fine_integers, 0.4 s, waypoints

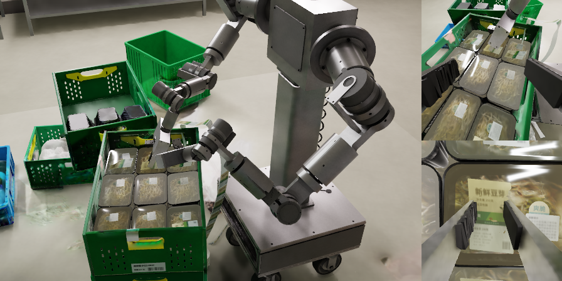R 565 -67 740, 39 -11 -92, -28 -96 0, 31. L 541 199 946, 8 -81 -58, -100 -10 0, 76. Camera 869 1471 1905, -28 -77 -56, -94 34 0
56478,-6696,73985,29918,-4302,6261,3087,54104,19941,94604,17404,-15797,9008,7621

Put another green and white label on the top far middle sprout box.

54197,-6051,79007,29976,-4074,6219,2995,54104,19934,94598,17398,-15808,9014,7574
